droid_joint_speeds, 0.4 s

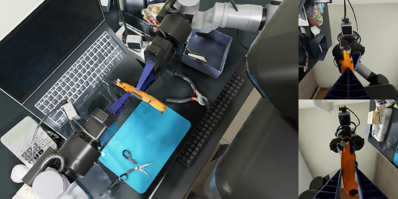R joints -32 -37 27 -84 -133 70 -89, 330 18 270, -5 100 0, -5 0 -100, 31. L joints -21 28 0 -87 117 83 85, 346 47 274, 5 -100 0, -3 0 100, 0. Camera 149 219 955, 20 -27 -94, -81 -59 0

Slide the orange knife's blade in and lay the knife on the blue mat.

[0.00, 0.00, 0.00, 0.00, 0.00, 0.00, 0.00, 1.00, -0.02, 0.00, 0.00, 0.04, 0.00, 0.02, 0.02, 1.00]
